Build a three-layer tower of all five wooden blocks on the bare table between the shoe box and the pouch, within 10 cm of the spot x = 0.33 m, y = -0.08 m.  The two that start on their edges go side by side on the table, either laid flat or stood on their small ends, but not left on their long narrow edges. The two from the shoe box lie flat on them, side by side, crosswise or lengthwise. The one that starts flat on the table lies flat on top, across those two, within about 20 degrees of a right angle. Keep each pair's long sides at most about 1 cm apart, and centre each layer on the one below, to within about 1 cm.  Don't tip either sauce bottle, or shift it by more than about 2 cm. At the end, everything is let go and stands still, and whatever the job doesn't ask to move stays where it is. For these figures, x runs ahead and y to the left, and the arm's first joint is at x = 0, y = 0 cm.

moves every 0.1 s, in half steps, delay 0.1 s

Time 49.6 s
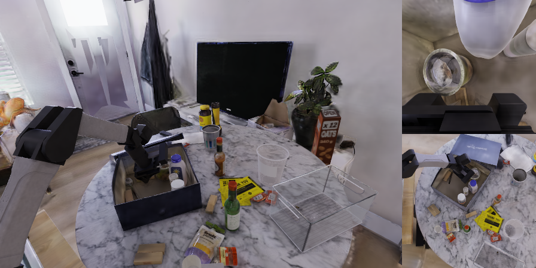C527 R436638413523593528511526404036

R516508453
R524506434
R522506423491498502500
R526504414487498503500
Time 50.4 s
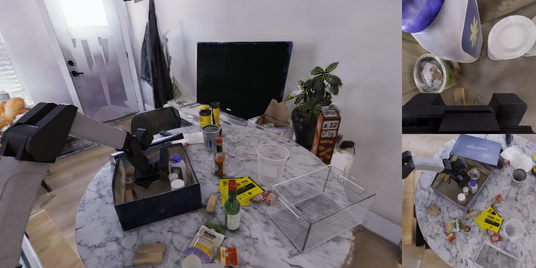C527 R438638404522593529510528404037

R497406505
R505390503
R501410494
R499428493
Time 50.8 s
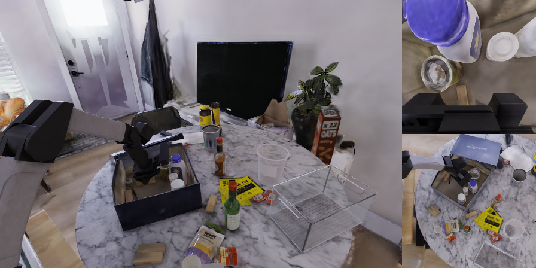C527 R438631404522594526510524403037

R503442500
R504450505
R500500500500500500500
hold
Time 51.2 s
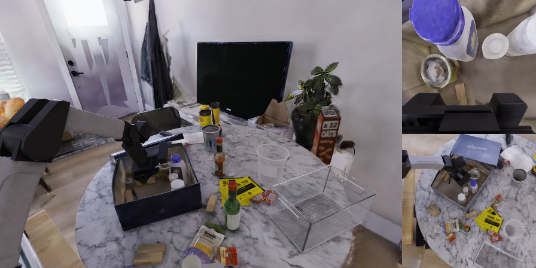C527 R438631403521595524510523403037

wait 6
R499496508494494502500
R497494515488488505500
R497492515490488503500
R493488511487484503500
R487488500482482507500
R488490505479482506500
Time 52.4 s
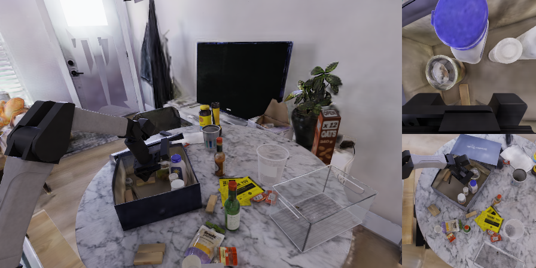C527 R439630407520595522515519403037

R489494499482484507500
R484494493481484508500
R482494491478484508500
R486494496482486507500
